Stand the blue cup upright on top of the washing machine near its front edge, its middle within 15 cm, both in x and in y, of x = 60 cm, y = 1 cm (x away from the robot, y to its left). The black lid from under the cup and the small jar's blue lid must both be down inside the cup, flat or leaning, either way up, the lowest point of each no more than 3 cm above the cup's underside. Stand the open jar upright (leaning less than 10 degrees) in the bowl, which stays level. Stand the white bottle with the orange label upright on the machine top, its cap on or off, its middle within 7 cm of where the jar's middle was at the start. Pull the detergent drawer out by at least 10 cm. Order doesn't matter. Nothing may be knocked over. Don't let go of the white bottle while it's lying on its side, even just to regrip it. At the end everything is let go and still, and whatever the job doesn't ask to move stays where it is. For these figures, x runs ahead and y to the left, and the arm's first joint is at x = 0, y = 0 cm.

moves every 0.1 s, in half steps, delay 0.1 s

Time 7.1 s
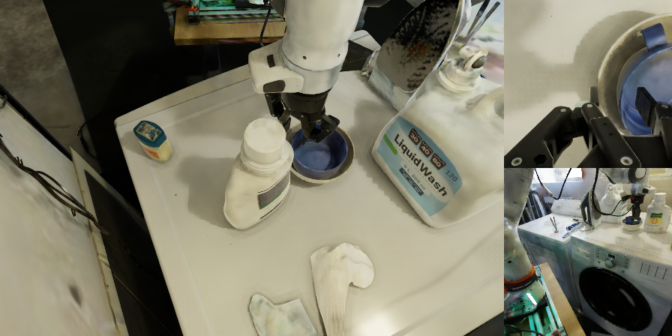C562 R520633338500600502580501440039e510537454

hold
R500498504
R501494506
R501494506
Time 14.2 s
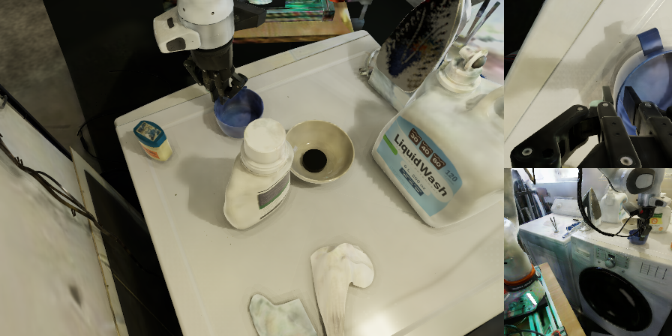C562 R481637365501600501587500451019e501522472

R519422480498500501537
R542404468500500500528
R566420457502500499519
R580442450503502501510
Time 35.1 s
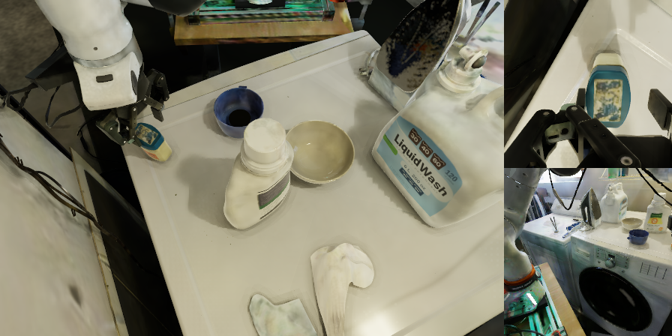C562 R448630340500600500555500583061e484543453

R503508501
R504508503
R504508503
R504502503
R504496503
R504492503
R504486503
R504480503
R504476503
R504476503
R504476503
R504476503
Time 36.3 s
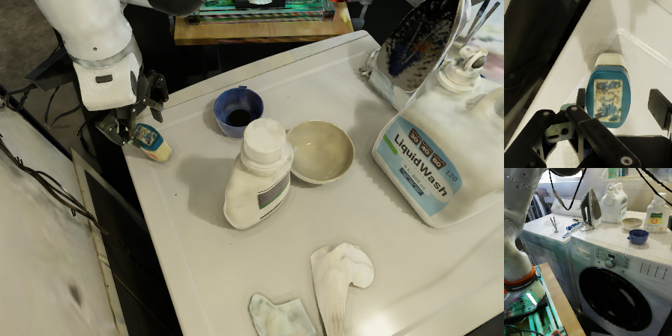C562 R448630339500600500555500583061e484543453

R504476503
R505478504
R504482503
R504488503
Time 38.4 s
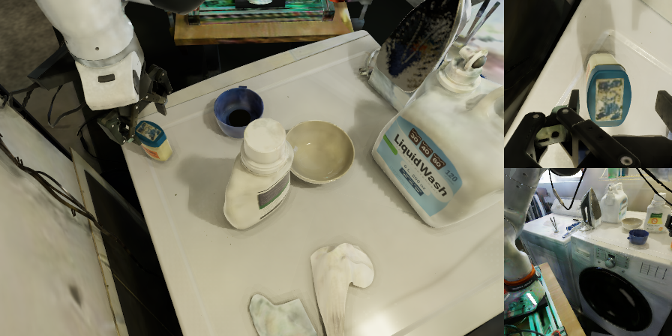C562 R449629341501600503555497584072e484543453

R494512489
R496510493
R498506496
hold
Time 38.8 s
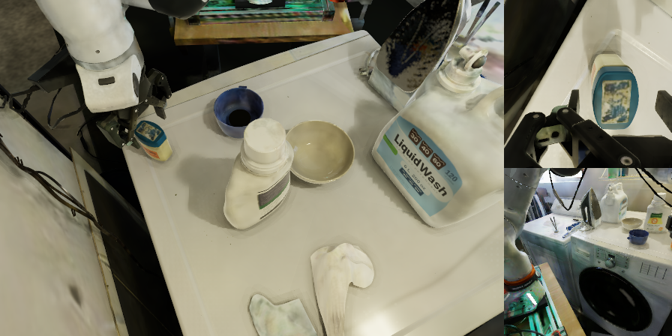C562 R448631340500600501555499584072e484543453

hold
hold
hold
R500498500500498500460
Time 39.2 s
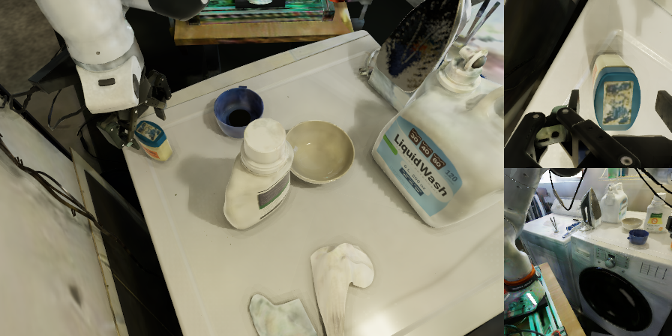C562 R448631340500600501555499584072e484543453

R500498500500498500460
R500498500500498500460
R500498500500498500460
R500498500500498500460
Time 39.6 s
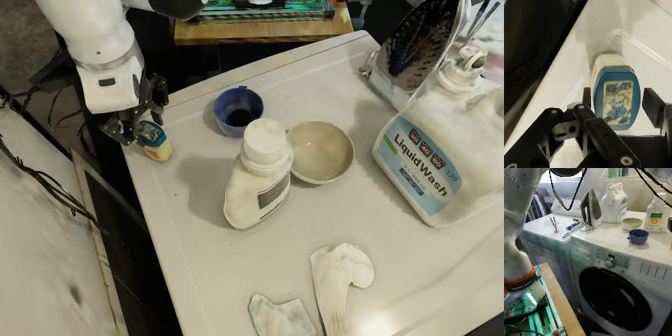C562 R448631340500600501555499584047e484543453

R500498500500498500460
R500498500500498500460
R500498500500500500460
hold
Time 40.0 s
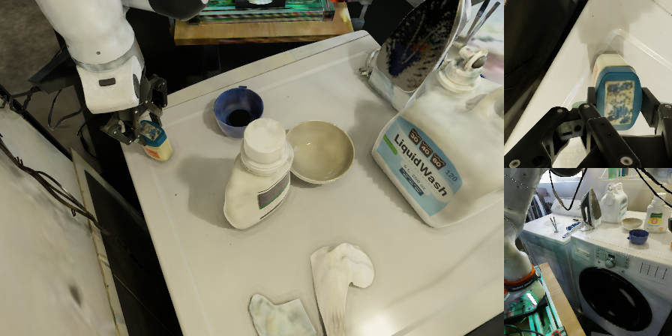C562 R448631340500600501555499584043e484543453

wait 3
R500488500
R500480500
R501468502
R502460504
R515442510
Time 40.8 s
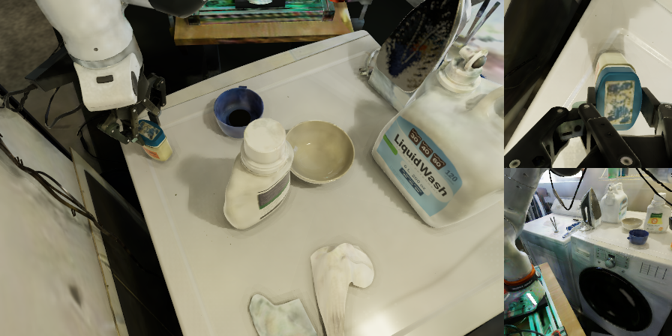C562 R448629339500600499555501584043e485543453

R527426520504502498490
R554444532505504497490
R576466543505506497490
R592492552505506497490
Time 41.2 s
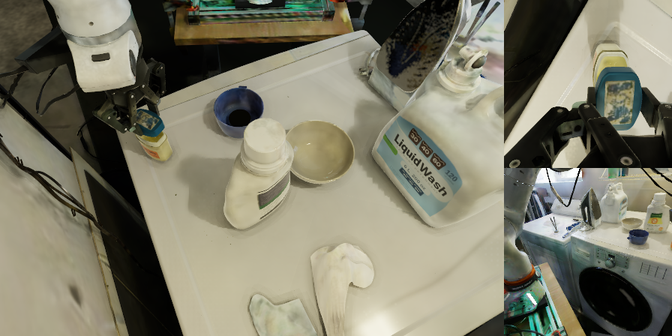C562 R451620339499600498554502584043e487539455

R601510559505508497490
R602516561503508496490
R599516560501508497490
R599516560501508497490
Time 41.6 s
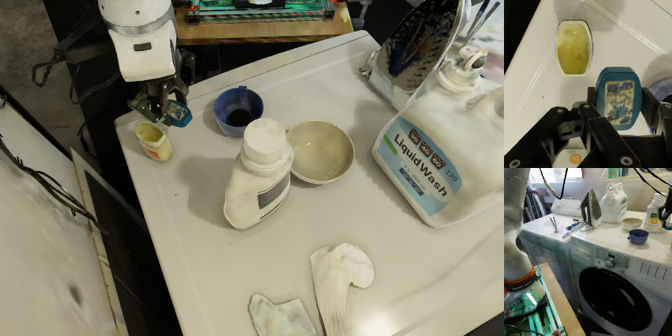C562 R464621344500600501555500584043e492533460

R599514560499508498490
R599512560499508498490
R598520558500508500490
R595528557500508500490
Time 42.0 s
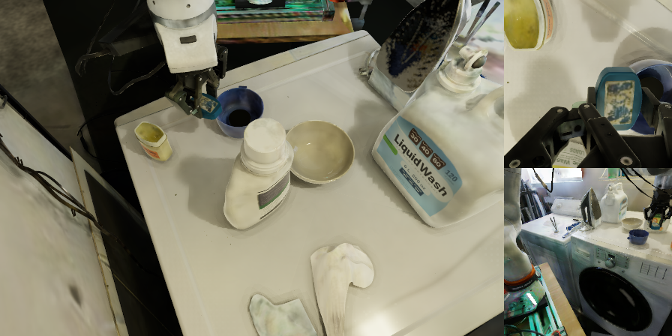C562 R478623350500600501556499583043e496528465

R591532553500508500490
R564546542497508499490
R541554532497508499490
R521554522498506501490
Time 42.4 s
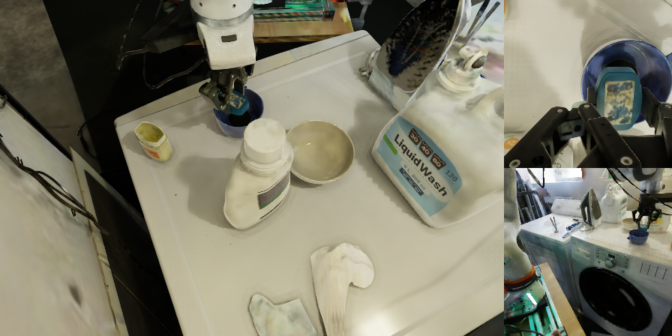C562 R489628356500600501557499582043e500524469

R514550517500506500490
R512538509
R511534503
R509530500
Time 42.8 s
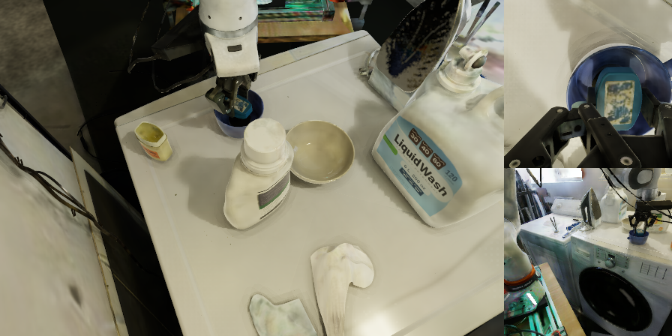C562 R490635358501600501558499581043e500524469

R511530499
R510530497
R510528497
R508528498
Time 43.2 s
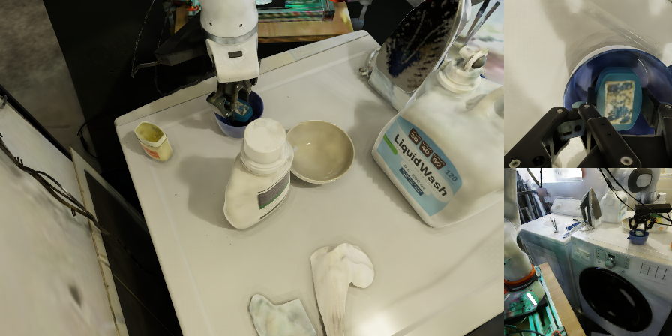C562 R491638359501600501558499581043e500525468

R508524498
R508518498
R507512496
R507508496
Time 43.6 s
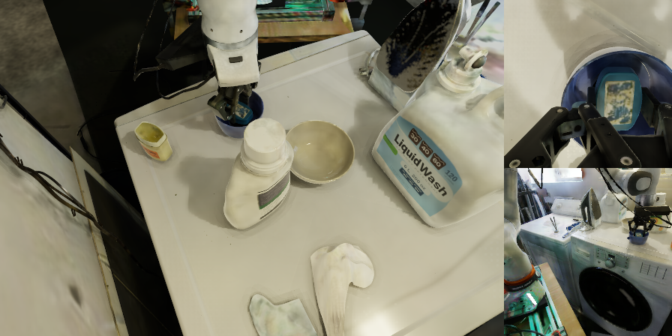C562 R491640359501600501559499581043e500525467

R507508496
R508508498
R504506500
R502504499
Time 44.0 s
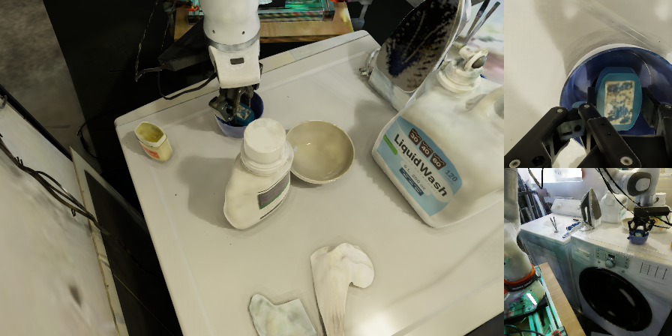C562 R492641358501600501560499580043e500526467

hold
hold
hold
hold
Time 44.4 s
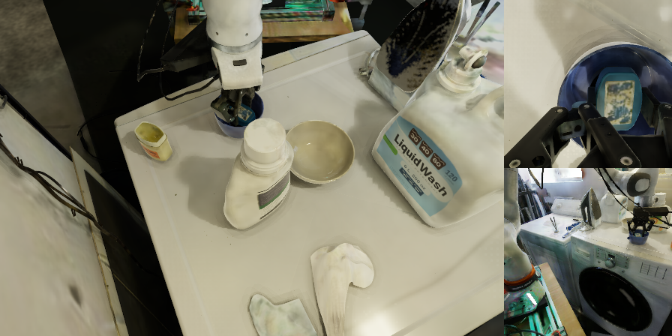C562 R492641358500600501560499580043e500526467

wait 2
R497496499499502498520
R498492501500500500520
R500474500500500500520
R503454501500500500513
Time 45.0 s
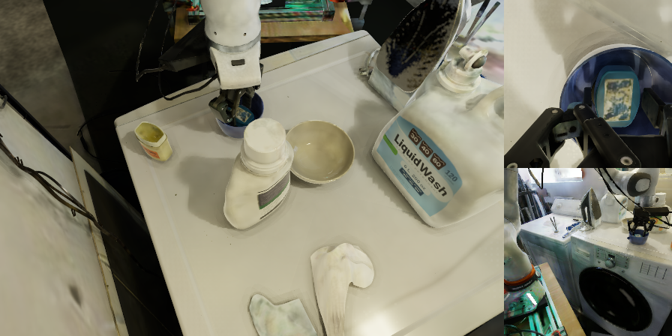C562 R491641358500600501560499580054e500526467

R488418495500498500500
R472390495
R448402488504496498500
R429426482504494498500
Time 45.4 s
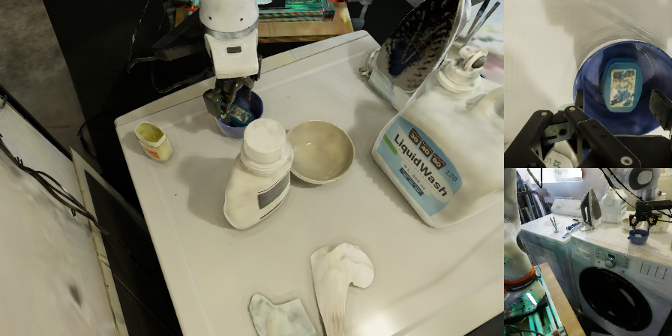C562 R489632356499600498561502580063e500525468

R419456476505492497500
R440480483507494496500
R439492476507494496500
R437494468507492496500
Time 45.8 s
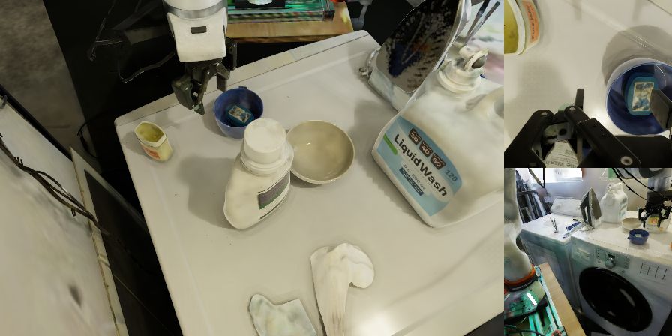C562 R478624353499600498560503580063e497525469

R425490463507492496500
R441492471507492496500
R437490468505492497500
R436490467505492497500
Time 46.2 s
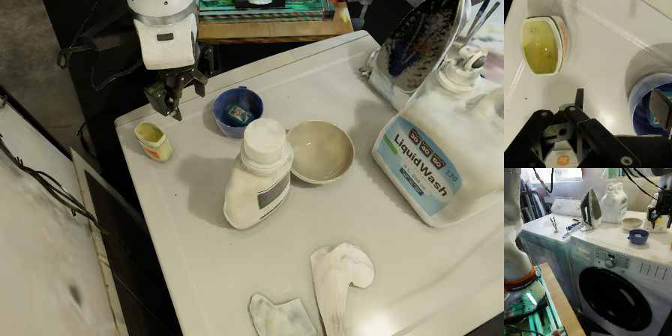C562 R467623349499600498559502580063e493529464

R433488466505492497500
R440490469505492497500
R448498472505492497500
R460506476505492497500
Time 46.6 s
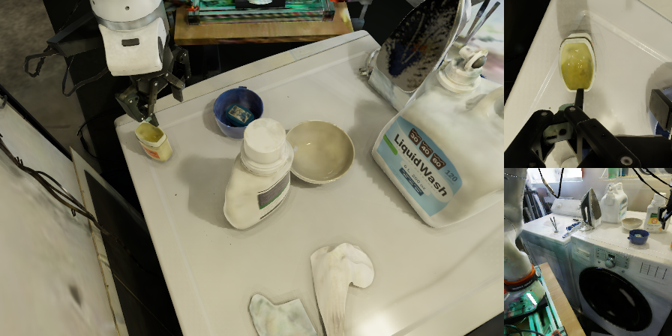C562 R457621345499600498559502581063e490533460

R469512481505492497500
R475512484505492497500
R480510488505492497500
R483506489505492497500
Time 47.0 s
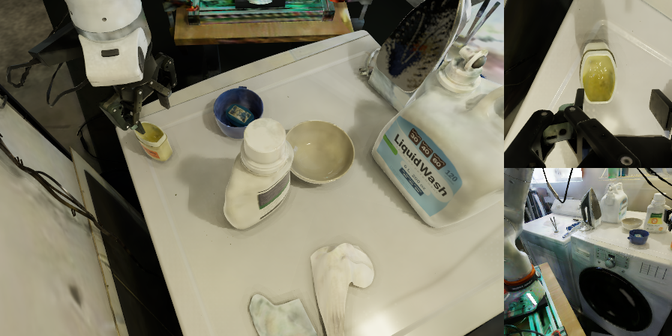C562 R452623342499600498558502581063e487537457

R486504492505494497500
R486504492505494497500
R487504493505492497500
R491504496505492497500
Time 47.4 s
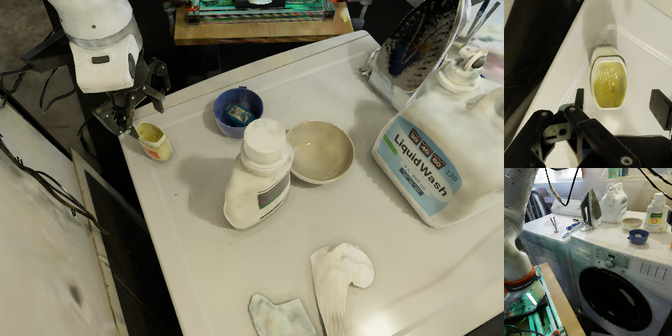C562 R449624340499600498558502581063e485539455

R495502498505492497500
R500502500505494497500
R504500503505494497500
R505498504506494499500
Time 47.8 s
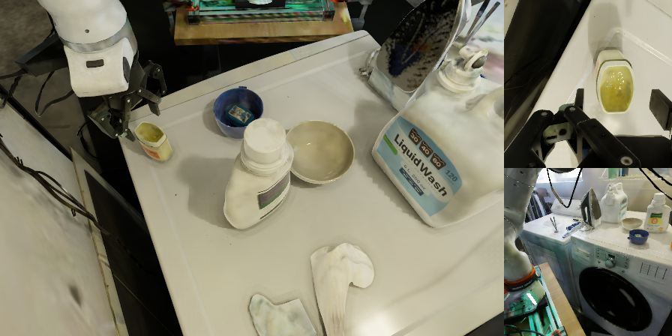C562 R448624339500600498558502582063e485541454

R505498504506494499500
R505498502504494498500
R506500499
R505502497
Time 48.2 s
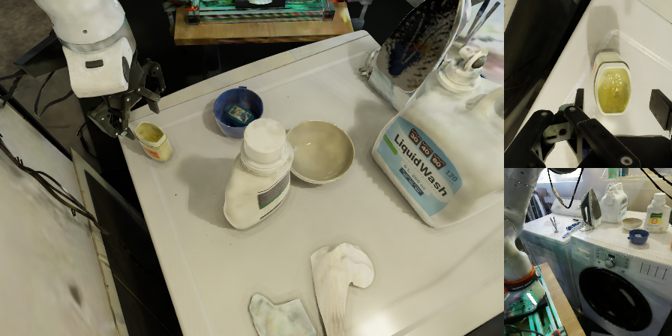C562 R448624340500600500556500583063e485542454

R506502499
R504500500
hold
hold
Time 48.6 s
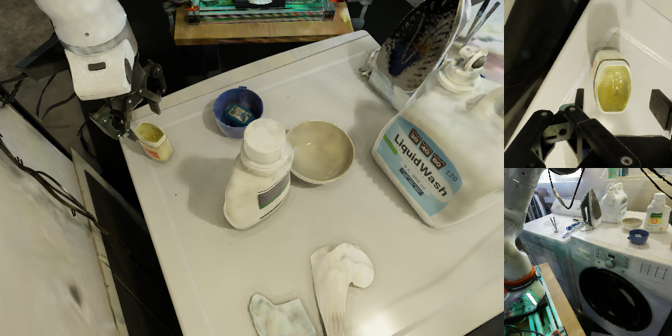C562 R448624340500600500555500583063e485542453

hold
hold
hold
R501518502500500500516
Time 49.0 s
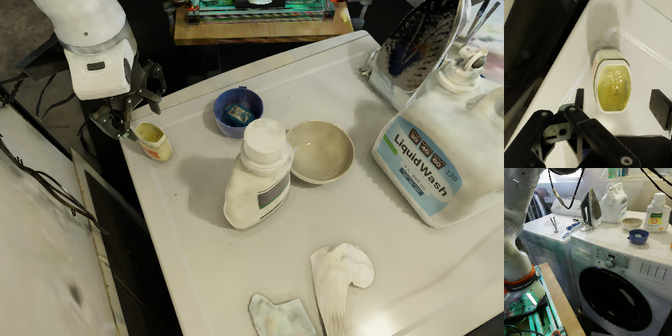C562 R448624340501600500555500583063e485542453

R501536502500498500516
R501538502500498500513
R502544499
R500542496
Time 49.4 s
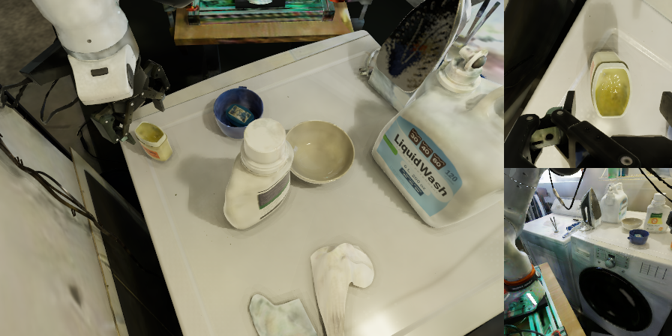C562 R448627340501600502555498584079e485543453

R499540494
R499536494
R499528494496498502500
R499526494
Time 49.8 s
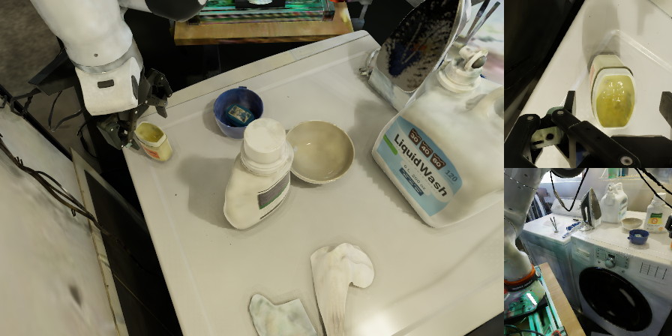C562 R449632340502600502555497584078e484544452

R499524494
R499526494
R499526494495498503500
R499520494495498503500
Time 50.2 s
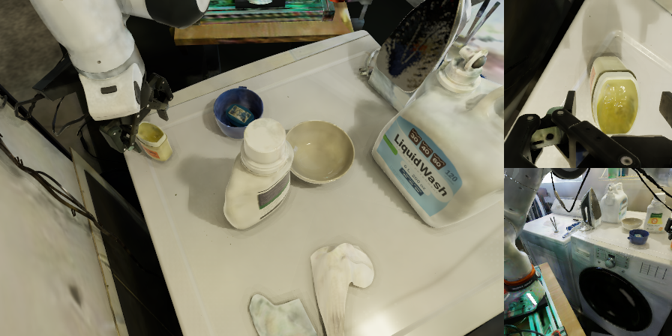C562 R449635340502600503554497584078e484545451

R500516496
R500510496
R500508496
R500506496
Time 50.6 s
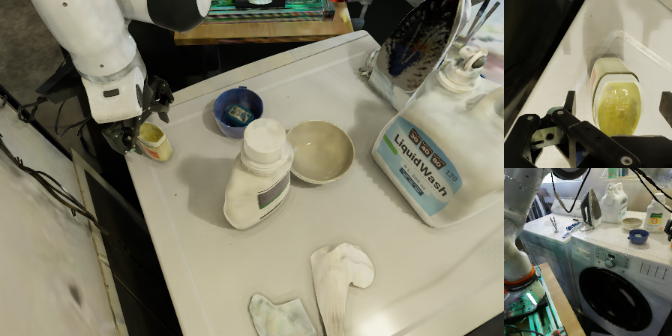C562 R449636340502600502554497584078e484545451

R500506496
R499506498
hold
hold
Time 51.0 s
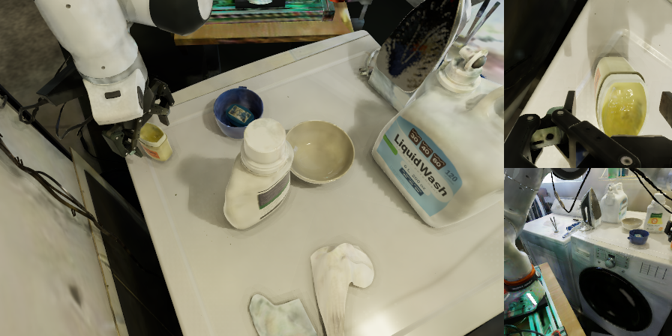C562 R448637339501600500554499584078e484545451

R500496504
R500494504
R500494504
R499494503
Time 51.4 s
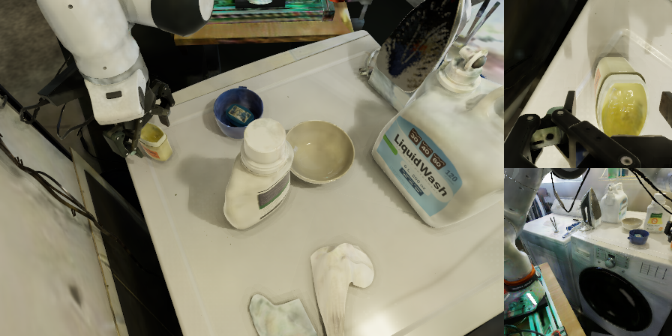C562 R449637339501600500554499584078e484545451

hold
hold
hold
hold
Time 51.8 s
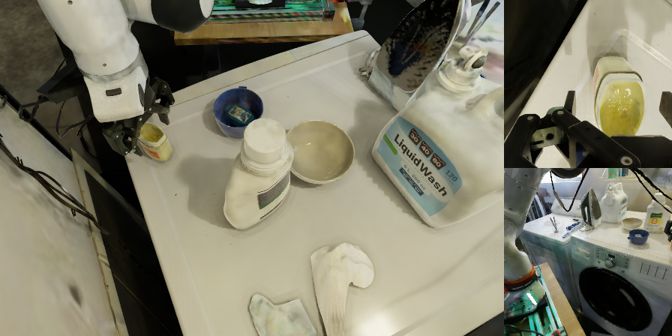C562 R449637340501600500553500584078e484544452

hold
hold
hold
R500502500500500500460
R500502500500500500460
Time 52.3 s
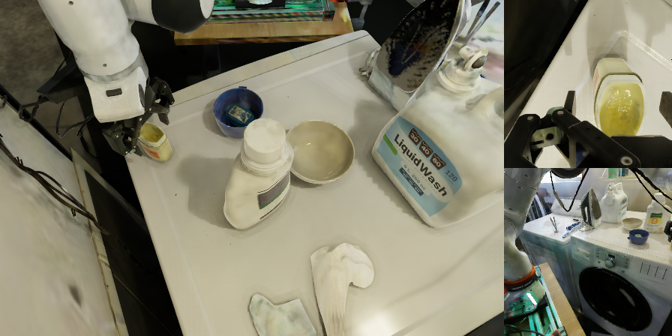C562 R448637340500600500553500585077e484544452

R502502499500500500460
R502502499500500500460
R502500499500500500460
R502500499500500500460
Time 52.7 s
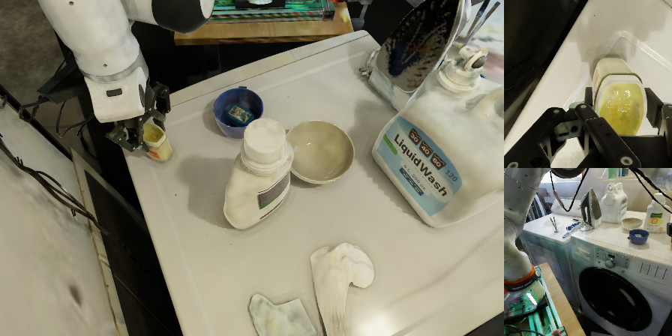C562 R448637340500600500553500585045e484544452

R500500500500500500460
R500500500500500500460
R500500500500500500460
hold
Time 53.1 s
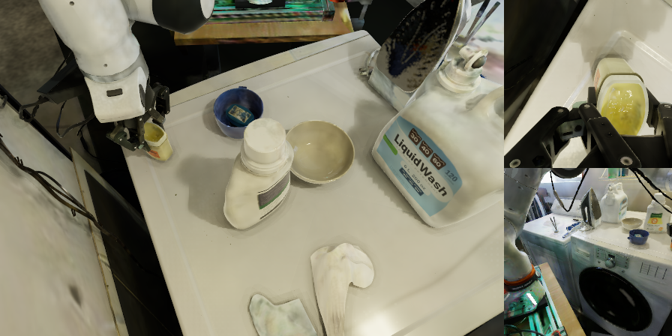C562 R448637340500600500553500585042e484544452

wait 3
R500478500
R500456500
R503414501
R506374503
R528374514502514499490
R551388522502528499490
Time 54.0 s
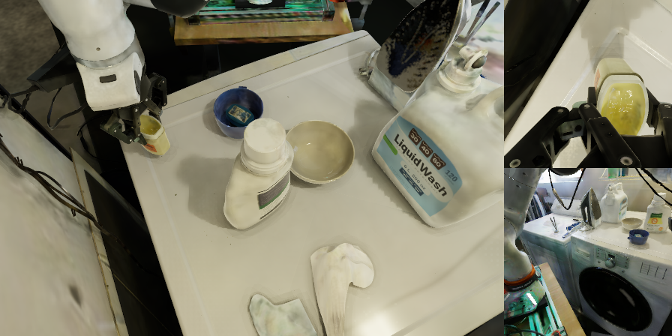C562 R449627340500600499553501585042e485542454

R575430532504540498490
R593466540504546498490
R579488541504538495490
R579498544503540496490
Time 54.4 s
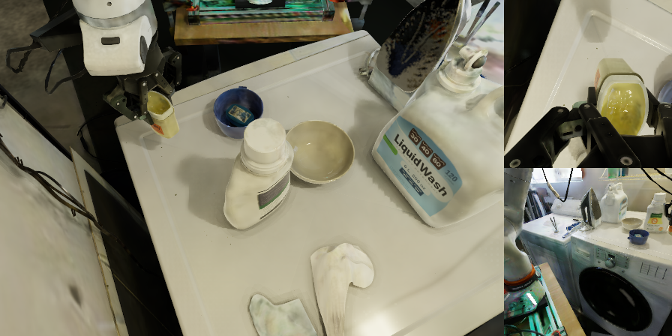C562 R458616342499600500566501575042e490536458

R576496543501544497490
R565494535499540498490
R574492535496544497490
R580490534495548498490
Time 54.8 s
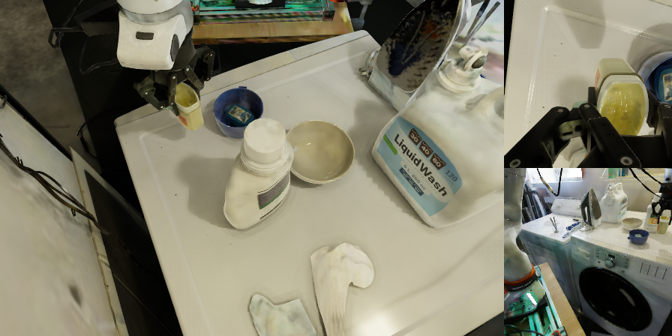C562 R469617347499600502579499562042e494531462

R565490528496540497490
R573490524496542497490
R579490519496548497490
R561492512496540497490
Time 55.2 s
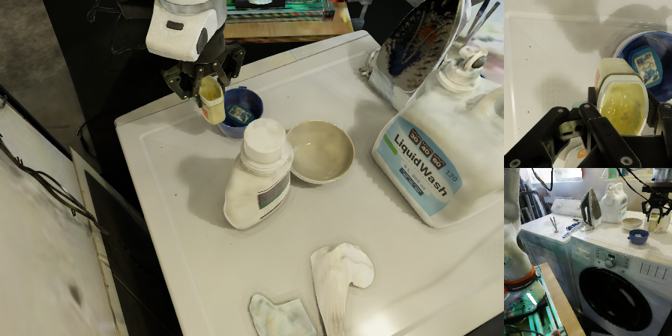C562 R480617350499600502589500545042e498527466

R569492505496542497490
R575492500496548497490
R558492498496540497490
R565492490496542497490
